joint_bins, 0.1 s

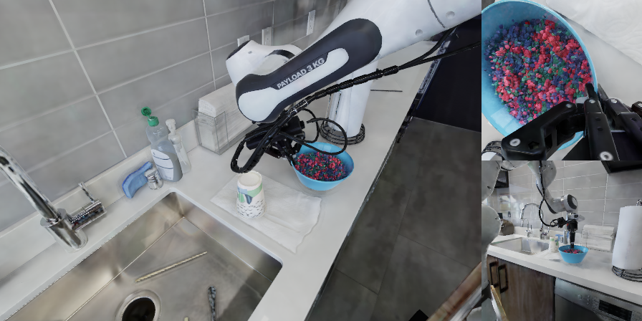R joints 27 23 -11 -102 -10 105 59, 544 110 245, -27 -33 -90, 58 70 -43, 4. Camera 159 492 700, 67 -36 -64, -52 -86 -5

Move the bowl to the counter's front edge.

128 128 128 128 128 128 128 0
